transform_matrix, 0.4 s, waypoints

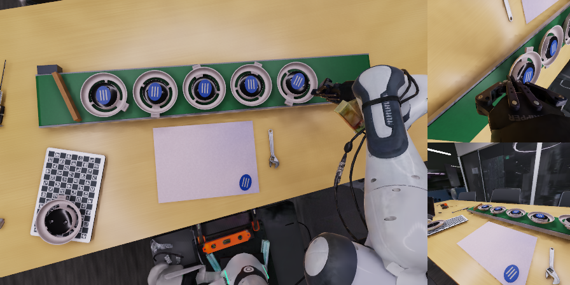R 649 -281 97, 25 38 -89, 48 75 45, 6. Camera 459 171 893, 5 -10 -99, -8 -99 9
matrix: -0.840 0.480 0.253 0.649 0.543 0.750 0.378 -0.281 -0.009 0.455 -0.891 0.097; gripper: 0.006

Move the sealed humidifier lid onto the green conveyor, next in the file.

matrix: -0.830 0.497 0.253 0.653 0.558 0.738 0.379 -0.283 0.002 0.456 -0.890 0.087; gripper: 0.000
